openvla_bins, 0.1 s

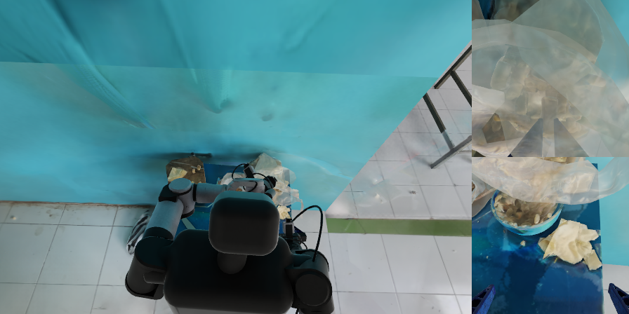R 201 311 1211, -9 -40 91, 100 -6 8, 103. L 144 124 1254, 25 -9 96, 76 -59 -26, 12. Camera 1277, 3 -53 -85

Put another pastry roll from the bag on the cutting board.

128 128 128 128 128 128 255 121 127 125 126 127 131 24
